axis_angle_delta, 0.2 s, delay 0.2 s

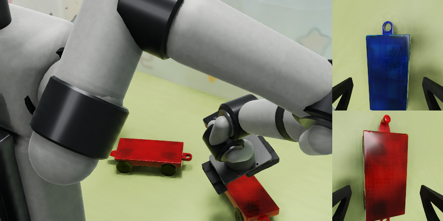R 342 -214 90, 41 6 -91, 76 -57 30, 89. L 374 198 92, 39 4 -92, -65 -70 -31, 89. Camera -364 -460 792, 69 42 -59, 52 -86 0

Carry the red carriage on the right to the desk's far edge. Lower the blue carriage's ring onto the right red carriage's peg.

right position: 0.0 -0.5 -3.8; rotation: 0.38 0.02 -0.93 0.8; gripper: 9.0
left position: 0.4 0.5 -3.9; rotation: -0.78 0.51 0.36 0.4; gripper: 9.0
